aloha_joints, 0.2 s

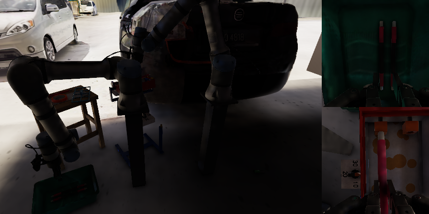R joints -24 -109 -117 -36 102 -46, 296 214 650, -13 20 -97, 93 38 -4, 12. L joints 20 -173 -109 11 90 4, -26 713 183, 0 0 -100, 97 26 0, 22. Camera -888 276 1096, 85 -18 -49, -20 -98 0
[0.344, -3.012, -1.894, 0.196, 1.570, 0.067, 0.25, -0.424, -1.909, -2.046, -0.621, 1.780, -0.802, 0.14]

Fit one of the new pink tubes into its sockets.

[0.344, -3.012, -1.894, 0.196, 1.570, 0.067, 0.25, -0.420, -1.940, -2.050, -0.597, 1.771, -0.799, 0.00]
